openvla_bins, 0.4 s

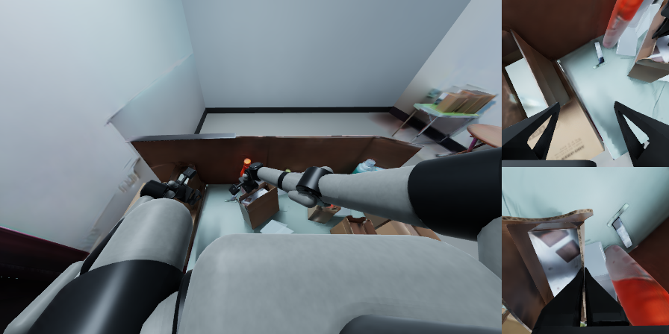R -12 141 803, 0 69 72, -58 -59 56, 2. L -284 129 692, 23 26 94, 88 35 -32, 89. Base. Camera 863, 1 -69 -72

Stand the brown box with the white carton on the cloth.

129 130 126 126 128 127 0 128 128 128 128 128 128 252 128 128 128
